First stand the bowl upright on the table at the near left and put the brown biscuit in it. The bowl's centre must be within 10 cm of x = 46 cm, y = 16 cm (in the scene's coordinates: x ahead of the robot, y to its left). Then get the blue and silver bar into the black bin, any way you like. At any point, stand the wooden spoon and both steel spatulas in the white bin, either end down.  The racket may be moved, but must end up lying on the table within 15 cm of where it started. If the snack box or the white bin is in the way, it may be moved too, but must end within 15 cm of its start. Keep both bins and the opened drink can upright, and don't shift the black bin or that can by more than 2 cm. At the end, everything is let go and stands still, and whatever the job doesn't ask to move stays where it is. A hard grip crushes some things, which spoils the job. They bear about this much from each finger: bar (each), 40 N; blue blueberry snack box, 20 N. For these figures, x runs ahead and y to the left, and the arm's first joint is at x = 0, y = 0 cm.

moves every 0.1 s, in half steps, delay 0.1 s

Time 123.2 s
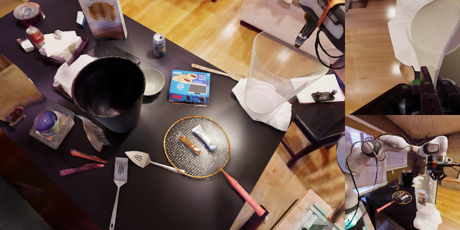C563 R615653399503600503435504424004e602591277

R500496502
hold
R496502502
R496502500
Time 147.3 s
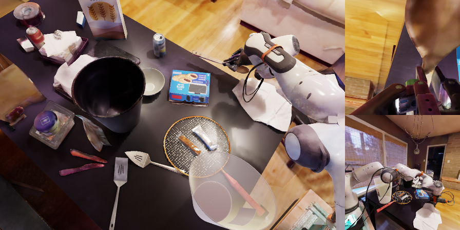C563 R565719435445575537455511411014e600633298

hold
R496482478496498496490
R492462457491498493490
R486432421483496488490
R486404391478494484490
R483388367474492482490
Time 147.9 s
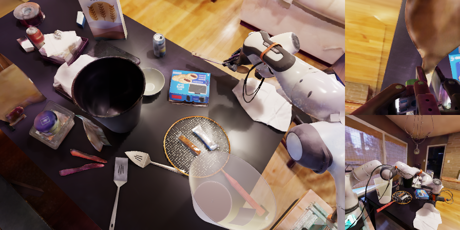C563 R564715431447578535456510411014e598626296

R491414386479494486490
R494418376477494486490
R495424366474494484490
R492416354472494483490
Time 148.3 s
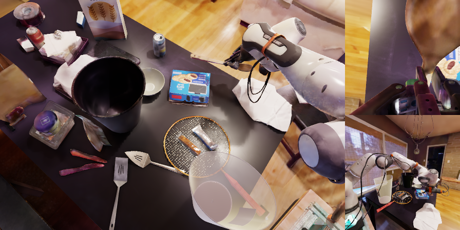C563 R562700418453584526458505409014e595607288

R487404347474496482490
R491426380481498488490
R490426376481498488490
R492428370481500486490
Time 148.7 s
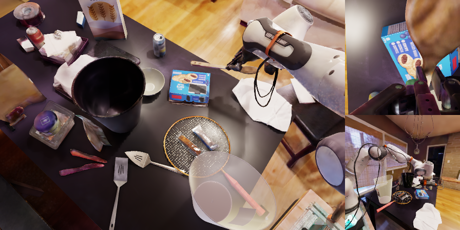C563 R560687402460590517459499409014e593593277

R491420358478502482490
R486408351480504482490
R483400345480504482490
R487398343482506482490
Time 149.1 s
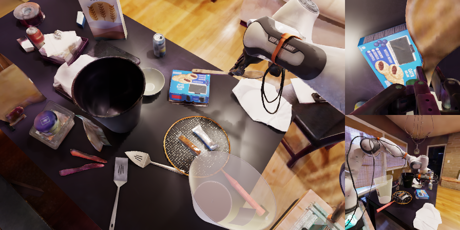C563 R558676385469595509456494410014e593582264

R489400342484508483490
R491404344486510483490
R493406346488510483490
R494406348490510483490
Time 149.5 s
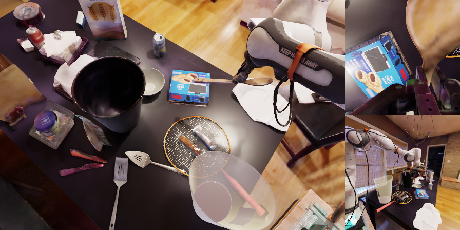C563 R556661365478597503451492413014e597573248

R494404350493512485490
R494404352495512484490
R494404354496514484490
R494404354498514484490
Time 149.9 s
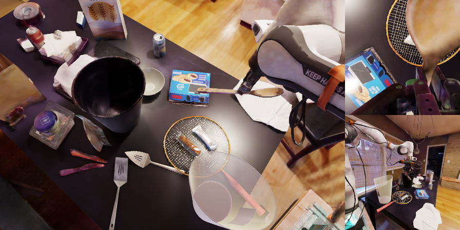C563 R555647345485599500444492418014e605568232

R494404356500514484490
R497404358500516484490
R497404360500516482490
R499406361500516482490
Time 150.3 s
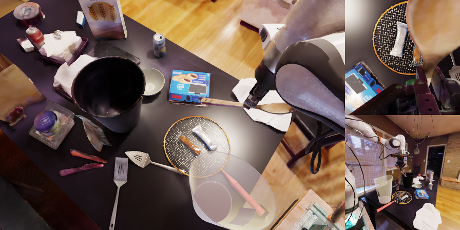C563 R553633324492600500437495423014e612566217

R497410362500514480490
R498430374498512480490
R499450388498510480490
R500464400496508480490
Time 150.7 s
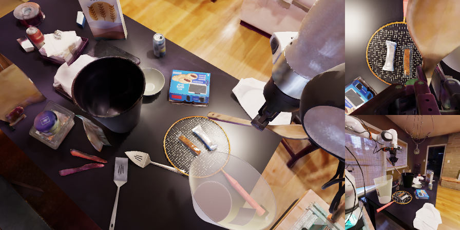C563 R552621304499600499431498428014e617568206

R501476428496504484490
R499490428496504482490
R499500422494502480490
R497506410492502479490
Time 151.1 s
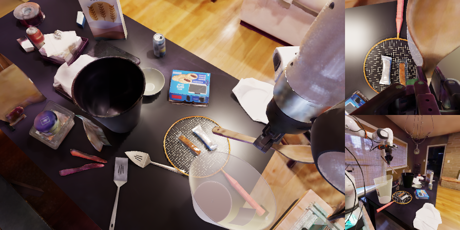C563 R551618291505600496428501431014e619569201

R497504428494502482490
R498524440495500484490
R499548448495500484490
R499568448495500484490
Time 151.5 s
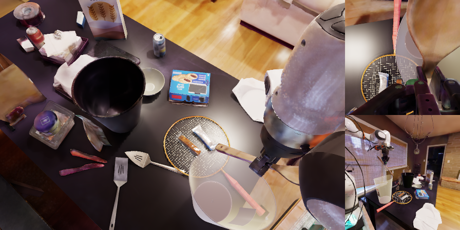C563 R551621281513599492427504431014e620569199

R498556458495500488490
R495562470497498490490
R492568483499498494490
R491582487
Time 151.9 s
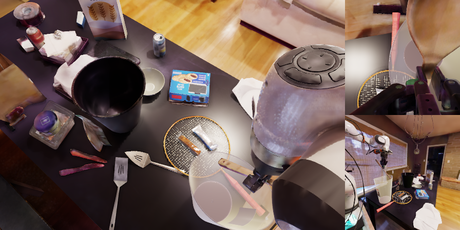C563 R552631275520597488427506431014e620570198

R489568489502498496490
R491570489
R489574489502498496490
R489582489499498494490
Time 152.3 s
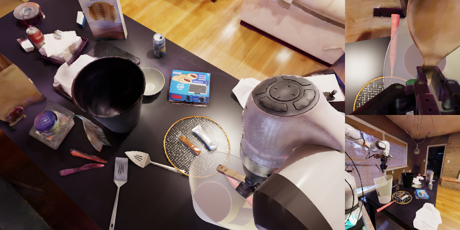C563 R552643274522597487428508431014e620570198

R489568491
R487570491499496494490
R485576493499496494490
R485586493499496494490
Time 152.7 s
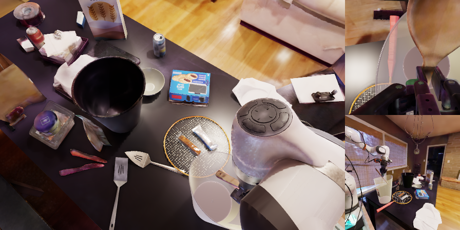C563 R552655273524596487428509431014e619569199

R487564495499498494490
R490568497499498494490
R488570499499496492490
R488568501501496492490
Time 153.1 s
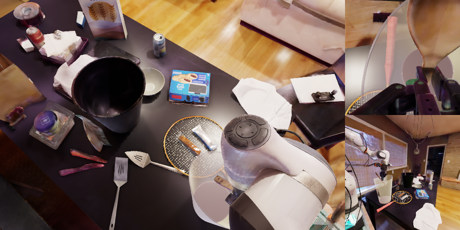C563 R552666271527595486429510431014e617569201

R490578501501496490490
R492580503501496490490
R494566505501496490490
R494560505501494490490
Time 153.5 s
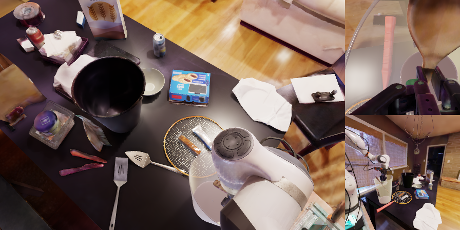C563 R552678270530594485429511430014e613567205

R493552507501494492490
R491546507501494492490
R491540507501496492490
R491530507501496494490
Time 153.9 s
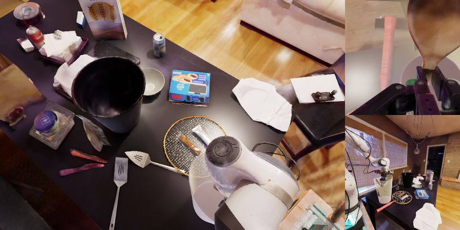C563 R553686270533593484430513430014e610567209

R491526509502496496490
R491520509504496496490
R491520509504496496490
R491518507504496496490
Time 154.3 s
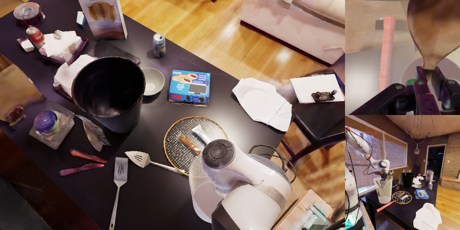C563 R553691270534593484430514430014e607566212

R491520507502496496490
R491518507502496496490
R491512509502496496490
R491506509502496496490
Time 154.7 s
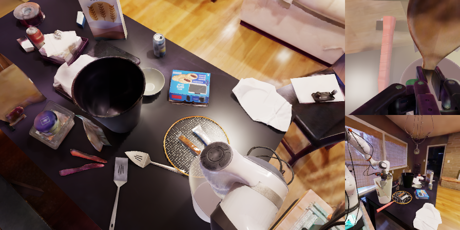C563 R553693269535592484431514429014e606566213

R491502509504496498519
R489500509504496498519
R489498509504496498519
R491498509502496498511
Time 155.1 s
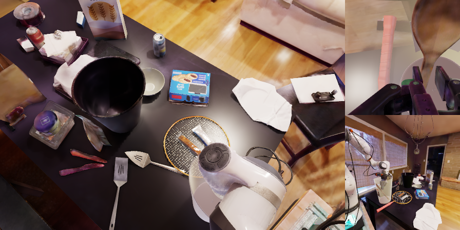C563 R553694269536592485431515429026e605566214

R493498509
R495500509
R497500506
R498500504
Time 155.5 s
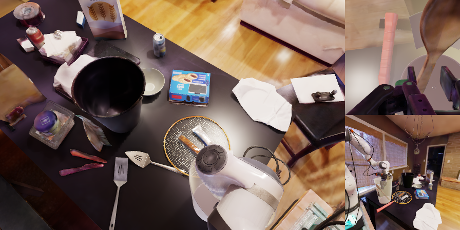C563 R552694270537592486432516428033e605566214

hold
hold
hold
R502498498
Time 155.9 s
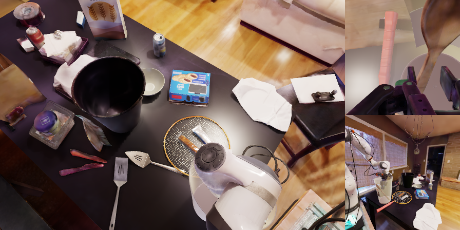C563 R552694271537592486432516428033e604566215

R504498498
R504498498
R504498498
R504498498
R504498498
R504498498
R504498498
R504498498
R504498498
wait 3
R500470498
R500442498498502502500
R496400498496502504500
R490368499495504507500
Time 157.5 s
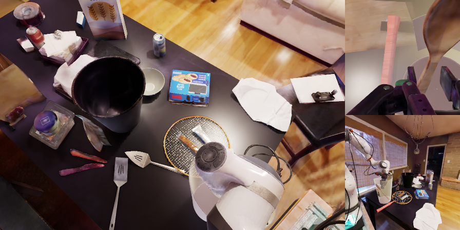C563 R553690270538591486433517428033e606566213

R485348495491506509500
R483342494491506511500
R484344504492504517500
R487350513494502521500
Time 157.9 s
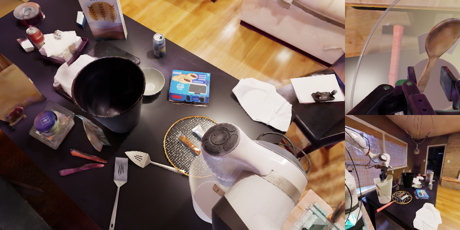C563 R553668271537592484431515429033e612567205

R496392543501498530509
R504432566508496537509
R505470558505496534507
R506492568510494537506
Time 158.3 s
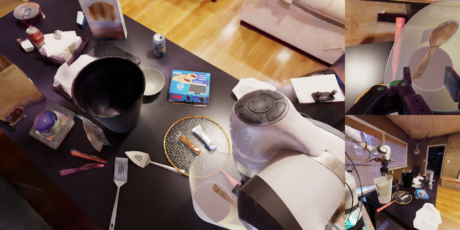C563 R555651277525596487431508428042e618569200

R505504578514492541507
R502510564513494535507
R503534556513496533500
R499554552513496531500
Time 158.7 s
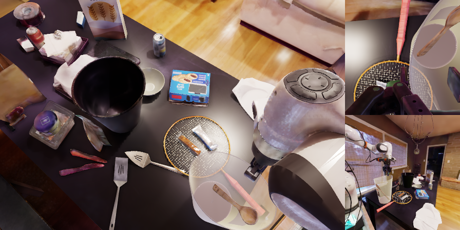C563 R558650287510599493433502426049e623570197

R493580535508496523500
R492596519504498518500
R487592507501500512500
R484584504501500510500
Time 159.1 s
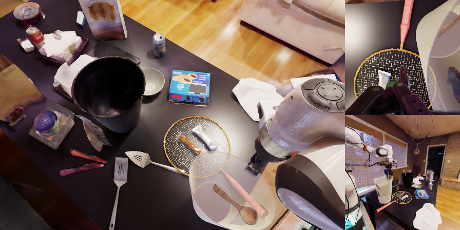C563 R559659292502600498434500425049e625571196

R484570505499502508500
R482564506499502508500
R483544508499502506500
R483530510499502506500
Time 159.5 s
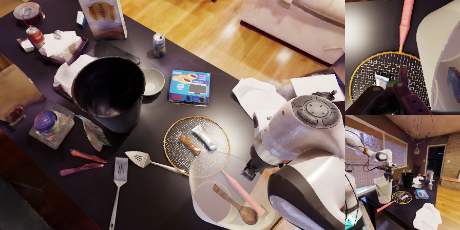C563 R559669291501600499435500424049e624571197

R483516510499502506500
R483512510499502508500
R485510509499502508460
R485510509499502508460
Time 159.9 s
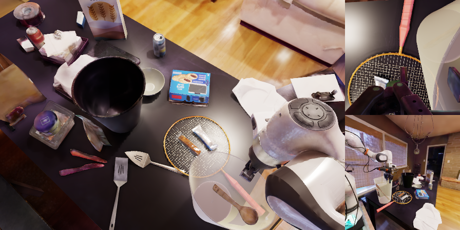C563 R559671291501600498435500424048e623570197

R489510507499502506460
R492508505498500502464
R494504503500500502473
R496502500500500500483
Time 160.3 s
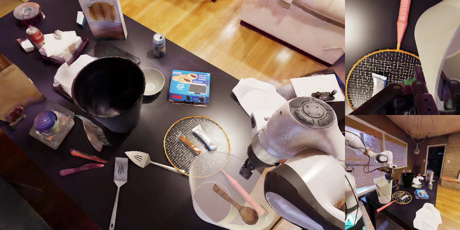C563 R557672292499600498434498425013e623570198

R498498500500500500493
hold
hold
hold
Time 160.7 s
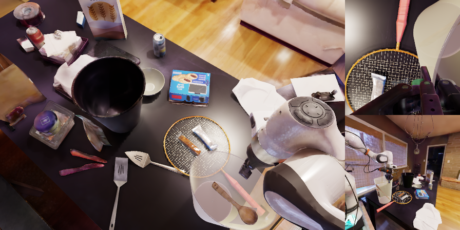C563 R557672292498600498434497425004e623570199

hold
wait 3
R500484500
R500468500
R500444500
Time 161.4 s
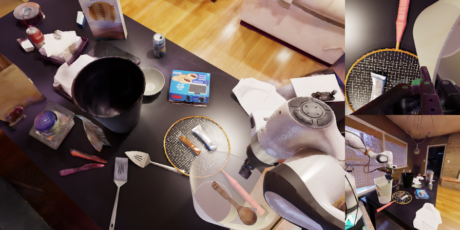C563 R557672292498600498434497425004e623570199

R502424500
R504406498
R504396496
R505402493
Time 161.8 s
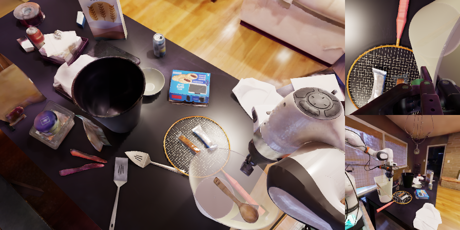C563 R556664293498600498434497425004e623570198

R505414491
R505440491
R505460491
R505476491
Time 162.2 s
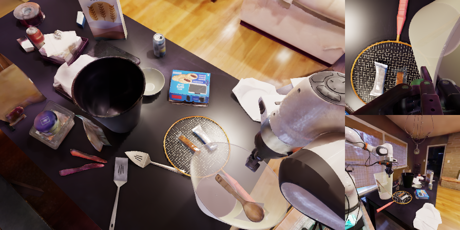C563 R556654293498600498434497425004e625571196

R505482491
R505482491
R503482492
R503484494
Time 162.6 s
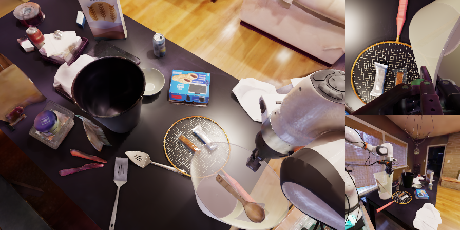C563 R557654293498600498434497425004e625571196

R502486496
R502492498
hold
hold
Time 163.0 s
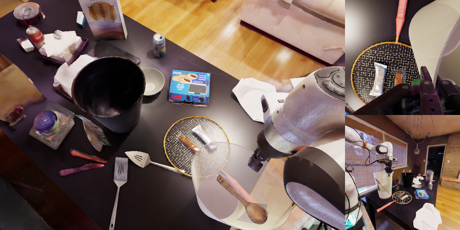C563 R557652292498600498434497424004e625572195

hold
hold
hold
hold
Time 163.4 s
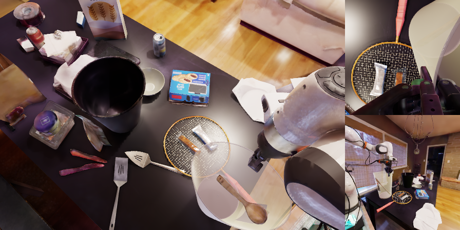C563 R557651292498600498434497425004e626572195

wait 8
R514502525
R527500552
R539500577
R545496596
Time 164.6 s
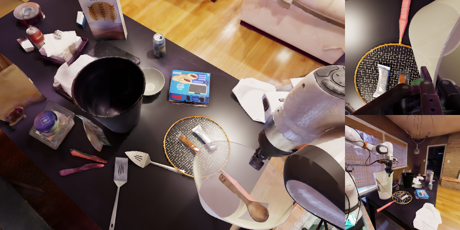C563 R559652294500600498433498425004e625571196

R546494602
R544494606
R544494606
R542494604
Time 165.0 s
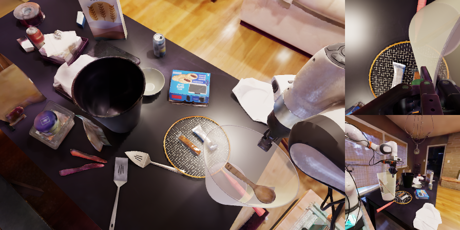C563 R566652306499600497433498426004e622569202

R542492606
R544492606
R544492606504496500497
R546494606
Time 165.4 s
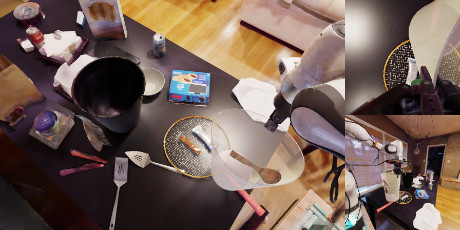C563 R573652319499600497433497426004e618567210

R548494608
R548494604
R548494606
R548492608
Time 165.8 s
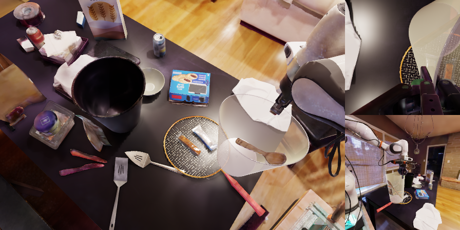C563 R579651331500600498432499426004e614566219

R546492606
R546494606502496504497
R544494606500496504497
R542494602501496506497
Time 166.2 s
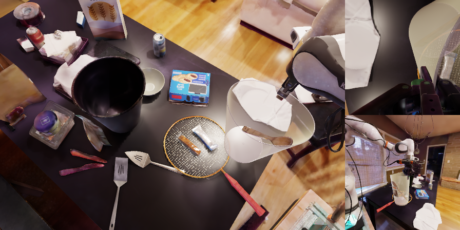C563 R587651344502600499433500426004e610567228

R542494604501496506497
R544492604498496504497
R544492600498496504497
R546492600498496504497
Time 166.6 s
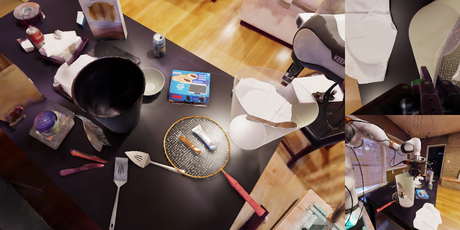C563 R593651358501600500433501426004e606569239

R546492600498496504497
R545492598498496504497
R548492600498496504497
R550492602498496504497
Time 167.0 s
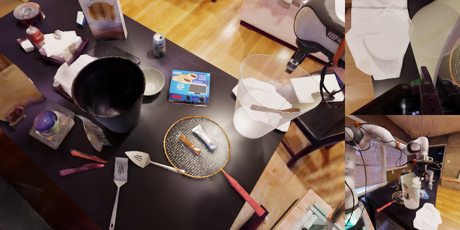C563 R600651370502600500433501426004e602573250

R550492600498496504497
R550492602498496504497
R550492604500496504497
R550492604500494504497
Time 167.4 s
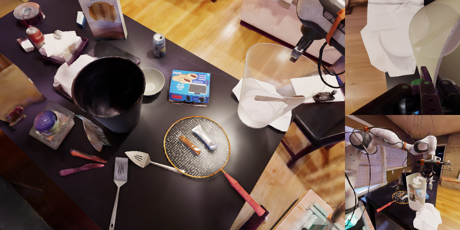C563 R606651382501600500432501426004e600580262

R548510600500494504497
R545528594500494504497
R533530573500494504497
R523540550500494504497
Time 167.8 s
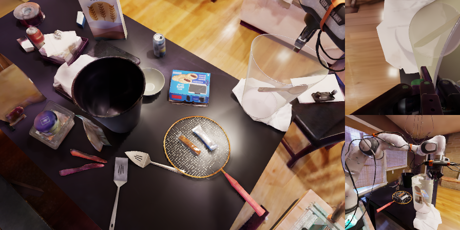C563 R613653394502600500433501426004e601589274

R511542531500496504497
R506536520501496506497
R505530516503496508497
R505526516505496508497
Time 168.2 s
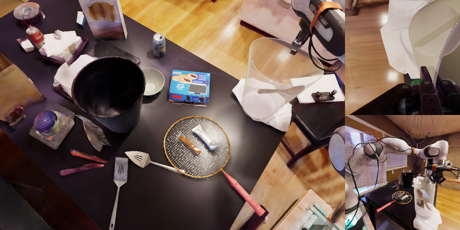C563 R614660397503600497433500426004e601594280

R507522515507496507497
R507522511505496508497
R507514509505496508497
R507514507505496508497
